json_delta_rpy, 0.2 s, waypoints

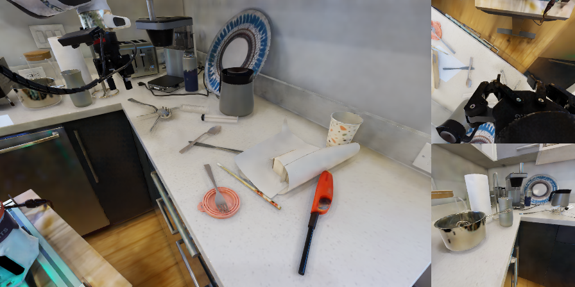R 457 44 173, -2 -17 -99, -14 98 -16, 75. Camera 71 -605 410, 68 47 -56, 56 -83 -2

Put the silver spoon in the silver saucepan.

{"arm": {"position": {"x": 28.2, "y": -67.8, "z": -27.4}, "rotation": {"roll": 1.8, "pitch": -2.8, "yaw": -1.1}, "grip": 0.35}}
